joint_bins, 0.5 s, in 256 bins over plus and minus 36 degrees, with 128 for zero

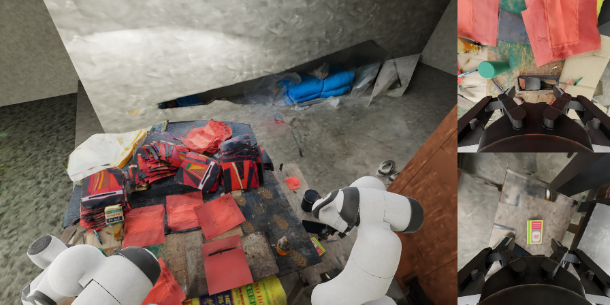R joints -23 21 -8 -143 20 157 70, 366 -506 -6, -4 13 -99, -26 96 13, 85. L joints 16 7 29 -133 -5 139 83, 361 651 155, 0 0 -100, -98 -20 0, 85. Camera -100 149 1194, 71 -17 -69, -23 -97 0

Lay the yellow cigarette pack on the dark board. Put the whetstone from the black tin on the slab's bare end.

126 133 131 130 129 132 127 255 128 127 128 128 128 127 128 255
